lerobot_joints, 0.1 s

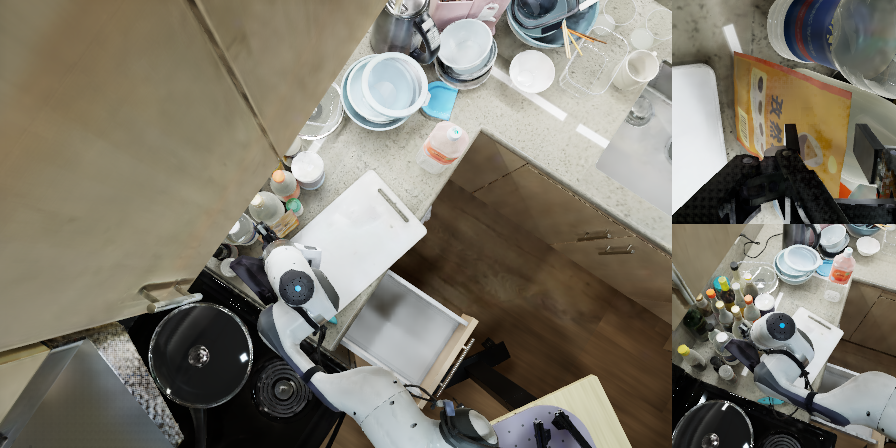R joints 34 66 -26 -54 27 143 89, 843 294 170, 43 9 -90, 87 20 44, 41. Camera 702 173 1436, 7 -3 -100, -44 -90 0
{"j1.pos": 34.0, "j2.pos": 66.5, "j3.pos": -26.1, "j4.pos": -53.7, "j5.pos": 27.3, "j6.pos": 142.6, "j7.pos": 88.7, "grip.pos": 46}

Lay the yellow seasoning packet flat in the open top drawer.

{"j1.pos": 32.8, "j2.pos": 67.6, "j3.pos": -23.6, "j4.pos": -54.3, "j5.pos": 28.3, "j6.pos": 146.4, "j7.pos": 85.2, "grip.pos": 46}
